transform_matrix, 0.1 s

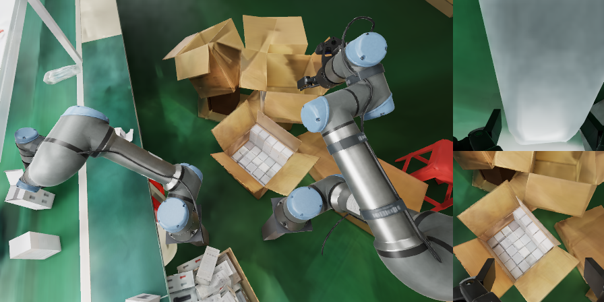R 372 -310 423, 48 -1 -88, 1 -100 2, 88. L 261 960 30, -31 39 -87, -79 -62 0, 78. Camera -179 44 1029, 46 -2 -89, -9 -100 -2
right matrix: 0.878 0.011 0.479 0.372 0.017 -1.000 -0.008 -0.310 0.479 0.015 -0.878 0.423; gripper: 0.088
left matrix: 0.534 -0.786 -0.311 0.261 -0.683 -0.618 0.390 0.960 -0.499 0.004 -0.867 0.030; gripper: 0.078

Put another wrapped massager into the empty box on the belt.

left matrix: 0.534 -0.787 -0.310 0.258 -0.683 -0.617 0.390 0.964 -0.498 0.003 -0.867 0.026
